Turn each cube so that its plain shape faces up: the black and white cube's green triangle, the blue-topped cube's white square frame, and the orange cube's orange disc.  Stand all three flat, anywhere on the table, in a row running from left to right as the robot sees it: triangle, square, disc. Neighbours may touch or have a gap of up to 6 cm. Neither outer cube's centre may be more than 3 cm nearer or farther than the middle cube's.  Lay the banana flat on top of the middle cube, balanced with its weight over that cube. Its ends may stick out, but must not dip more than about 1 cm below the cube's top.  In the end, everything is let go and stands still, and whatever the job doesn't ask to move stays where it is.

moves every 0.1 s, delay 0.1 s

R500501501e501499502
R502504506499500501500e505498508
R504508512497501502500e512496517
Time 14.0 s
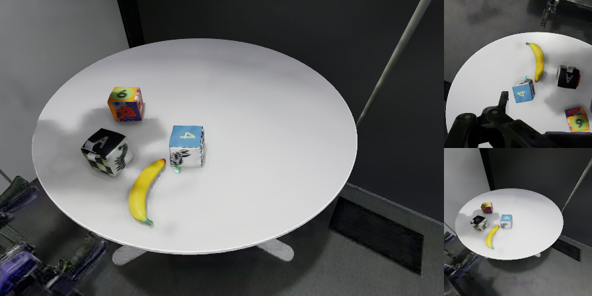C547 R446501330515598485405519527084e370432240

R506514521496501504500e519494530
R509520531494502505500e528493543
R510528540492503506500e536494556
R511536548491504508500e543498567
R510545553490504509500e548503576
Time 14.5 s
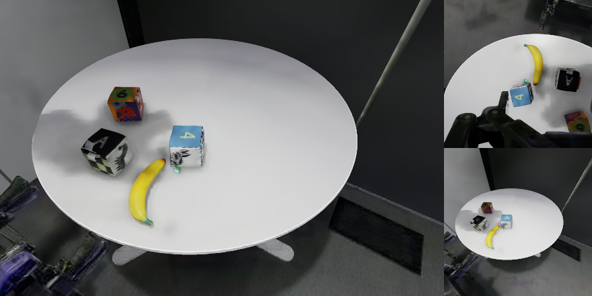C547 R448508336512597479405517526084e376431250

R510553556488505510500e552511583
R508562557487505511500e554520589
R505571556486506511500e555530592
R502579554485506512500e553541592
R499586550484506512500e551551591
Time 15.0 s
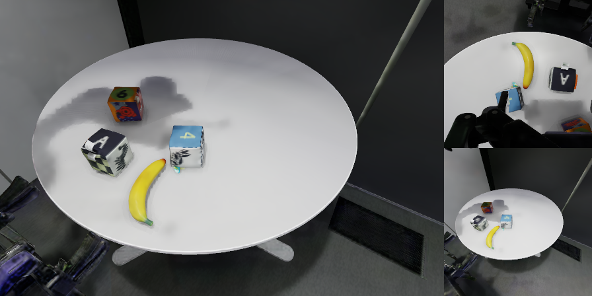C547 R451530354501594466404511527084e392435277

R495592545484506511500e548561587
R492595539484506511500e543569581
R487597533485506510500e538574574
R484596526485507510500e532578566
R482592519486506509500e526579557
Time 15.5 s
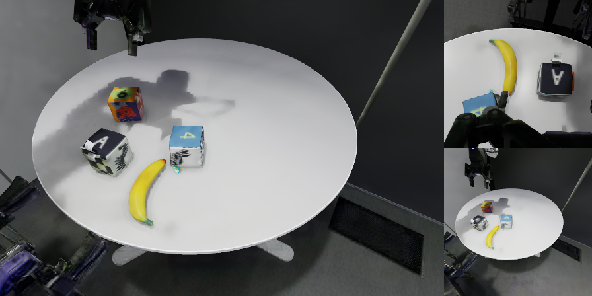C547 R448567366487585449405504531084e407454305

R481586513487506508500e521578548
R480578509488506507500e516574539
R480567505489505506500e512567531
R482555503491505505500e508558524
R486541503493504504500e505547517
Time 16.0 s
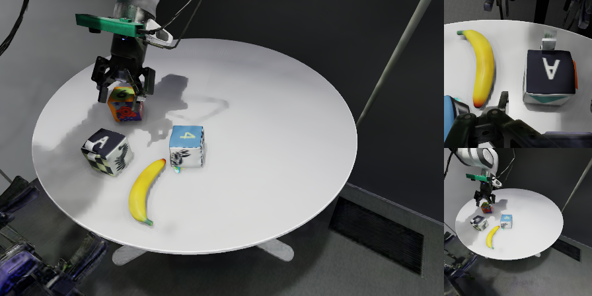C547 R440600367477575438406500534084e414479320

R490524503495504502500e503533511
R494509504496503501500e501520507
R496499505498503501500
R497494505498503501500
R497494504
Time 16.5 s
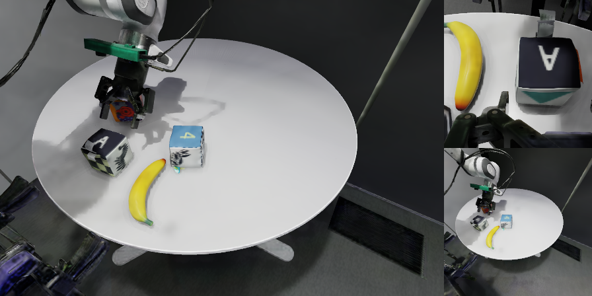C547 R438610367475572435407500536084e415489324

R497495503
R496497502
R497498501
R498499500
hold
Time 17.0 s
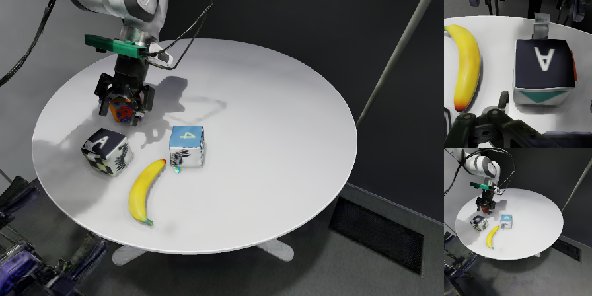C547 R437608368473571435407499538084e415490324

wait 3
R500502497
R500504494
R499506491
R498509489
R498510487
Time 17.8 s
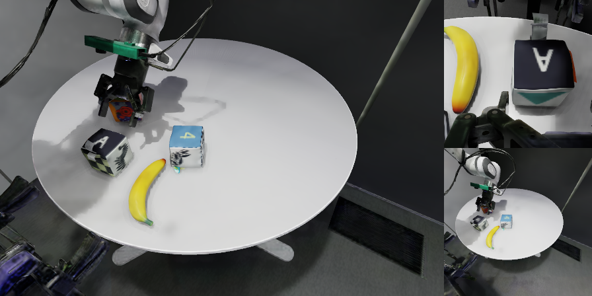C547 R436609367472570434408499538084e415490324

R498512487
R497515485
R496518482
R495519480
R495518480
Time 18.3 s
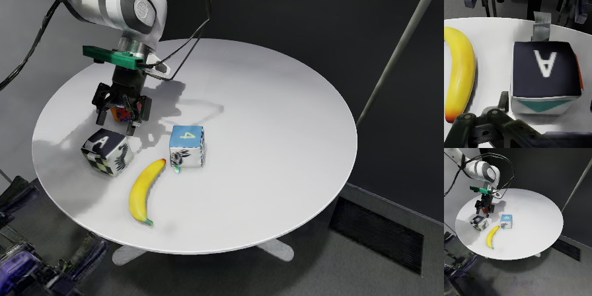C547 R435614363472569433408500538084e415490324

R496514482
R497510485
R498507487
R499506488
R499505488
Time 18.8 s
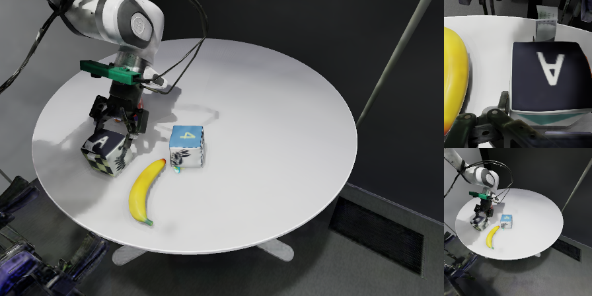C547 R433619359472569433408500538084e416490324

R499505488
R499503489
R500501490
R500500491
R501499492503500499460
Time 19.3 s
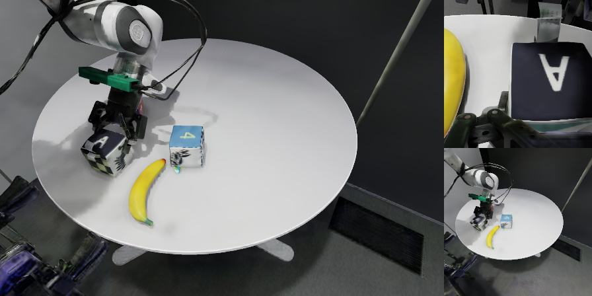C547 R432622357472569433408500538084e416490324

R501498493503500498460
R501497494503500499460
R501496494502500499460
R501497494502500499460
R501497494502500499460
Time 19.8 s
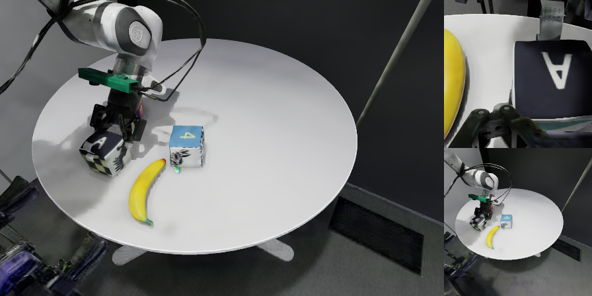C547 R432622357472569434408500539067e416490324

R500497494502499499460
R499497493
R498498493
R498499495
R500501497
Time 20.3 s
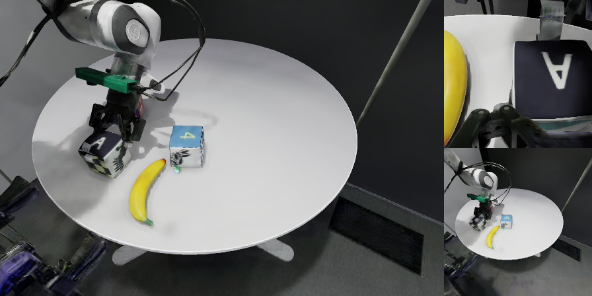C547 R432621355472571435408500539067e416487323

hold
R502502501
R502501502
R502501502
R501501502
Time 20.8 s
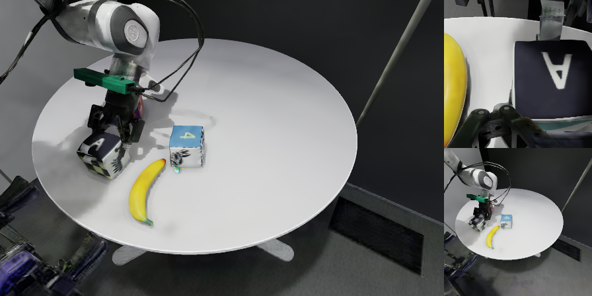C547 R432621354473571435408500539067e416486323

R501501502
R500501502
R501501502
R501501502
R501501502
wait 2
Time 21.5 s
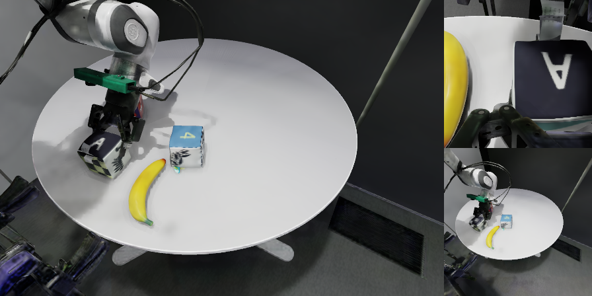C547 R432621355473571435408500538067e416486323

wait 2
R499493500
R499485500
R497471502502504499490
R494459503504506499490
R489459505508511496490
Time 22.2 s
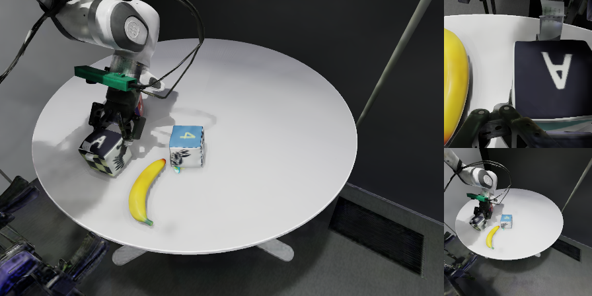C547 R433619357474572436408500538067e415485322

R481463506511517495490
R476474507514521493490
R473481506515523492490
R472486504515524490490
R471487504515525489490
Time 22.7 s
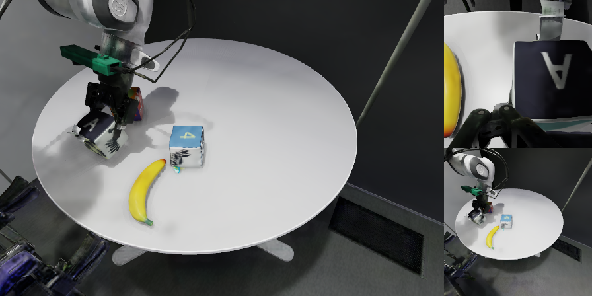C547 R430611363471583452415500553067e414472317

R472487504514525488490
R473486504514525488490
R474485504513525487490
R475486504512525486490
R475486504511525485490
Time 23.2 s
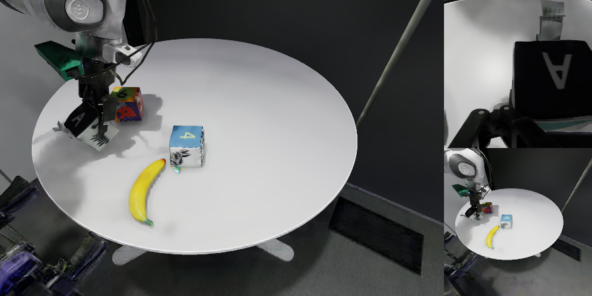C547 R422610370474594476432500573067e408461311

R476486504511525484490
R478487504510525484490
R480487503509525483490
R482488503508525483490
R483488504508525483490
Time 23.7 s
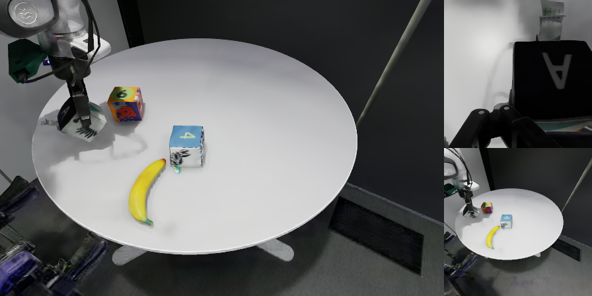C547 R414609376490599494453501588067e397455310

R485489504507524482490
R486490504506524481490
R487490505505524481490
R487492507505524481490
R488495508504523481490
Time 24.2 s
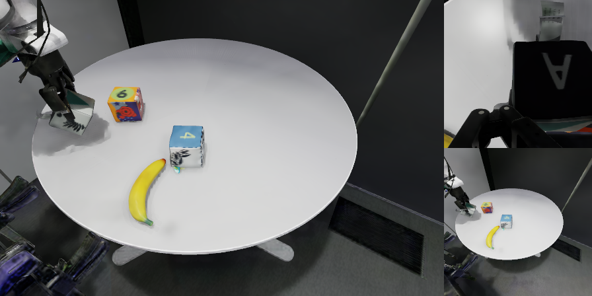C547 R407608380512599501479502598067e378454312

R490498510503523480490
R492500511502523480490
R493500514500523479490
R494500516499523479490
R495499518498523478490
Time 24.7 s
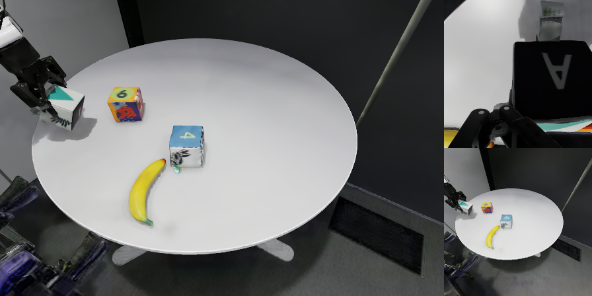C547 R400607383532595498503501600067e357458312

R495499518497523478490
R495500519497523478490
R494501519496523479490
R493502520495523480490
R494510519495521482490
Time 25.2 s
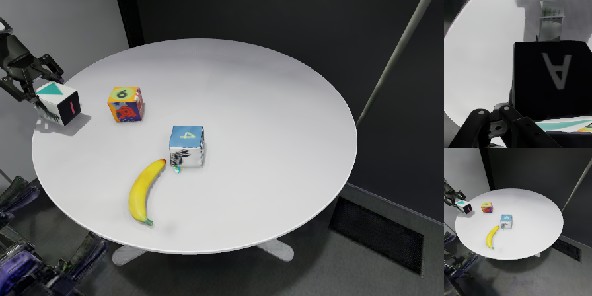C547 R394607388553582480531503595067e340473315

R494518517496518485490
R496520513498514490490
R498523509499510494490
R499521506499508497490
R498518503500507500490
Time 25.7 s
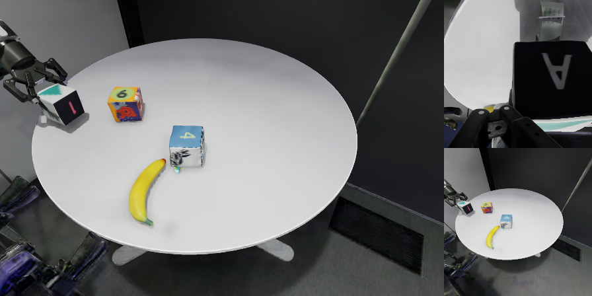C547 R392612393563571468545500589067e336490321

R496515502500507501490
R495512500500507502490
R495509500500506502490
R495509499500506502490
R495510498501505502490
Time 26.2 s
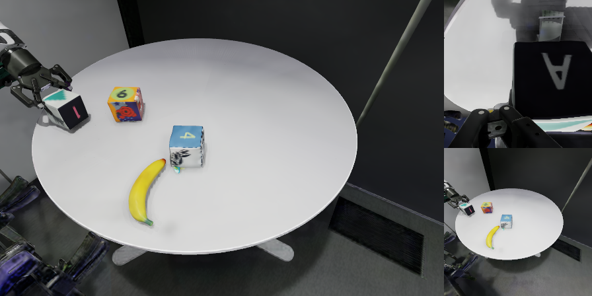C547 R393617394564569466547500588067e337497323

R495509497501505503490
R496508497501505503517
R496506498501505503517
R496504498501505503517
R496503498501505503512
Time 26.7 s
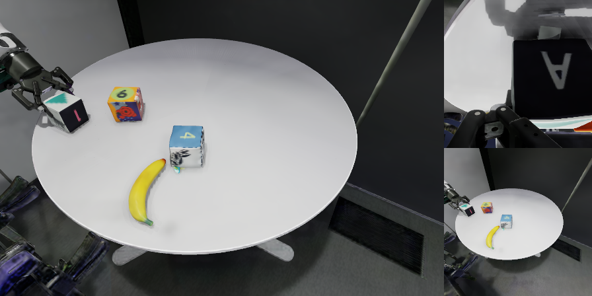C547 R393619394565568466547500588076e337499323

R495503498501505503500
R495503497501505503500
R497502497501504503500
R498501498500503502500
R499500498
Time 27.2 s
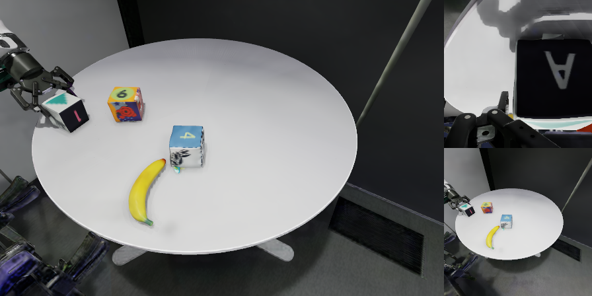C547 R392620394562570465550500587084e337499324

R498499499
R498499500
hold
hold
hold
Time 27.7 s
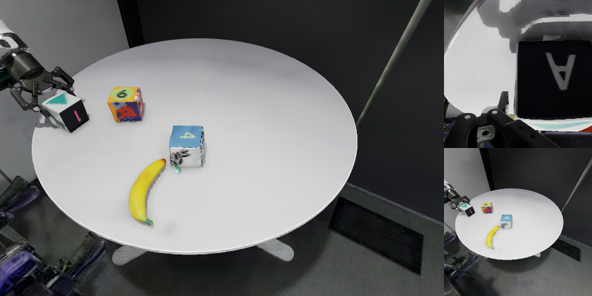C547 R391620394561571464551500586084e338499324

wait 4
R499491499
R498483499
R496468500
R495455501
R500449499
R506448495500496499500
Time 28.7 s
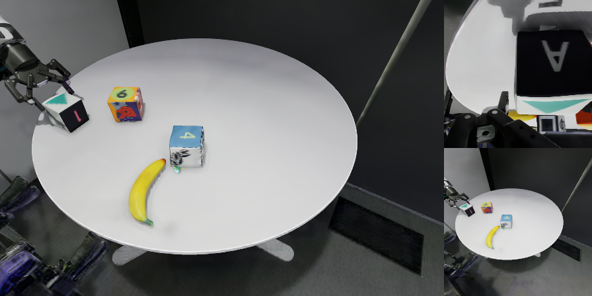C547 R390613395560571463552500585084e338495323

R522463487499493500500
R537477479499491500500
R534489481499491500500
R539497479500490500500
R541499480500488500500
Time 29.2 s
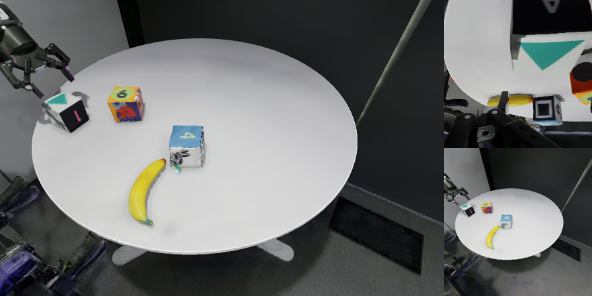C547 R397603392560572465550500587084e338485320

R545499479501487501500
R547497478501487501500
R547496477501487501500
R546495477500487502500
R532495483500489502500
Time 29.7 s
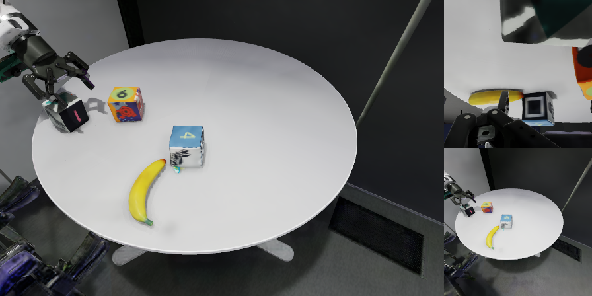C547 R413605386563573472541499591084e340480319

R532495484500489502500
R534496485500488502500
R541497483500487502500
R532496486500490502500
R533496485500490503500
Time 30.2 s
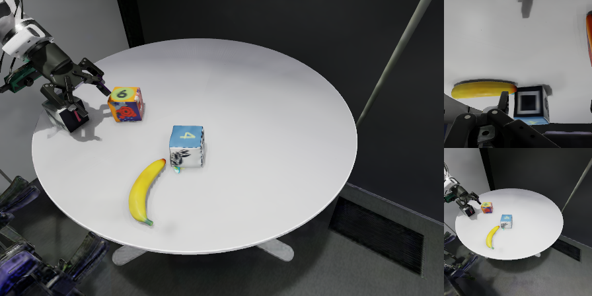C547 R427606380564574478533500595084e342477319

R535496486500489503500
R540496484500487503500
R531495487500489502500
R532496486500489502500
R533496486500489503500
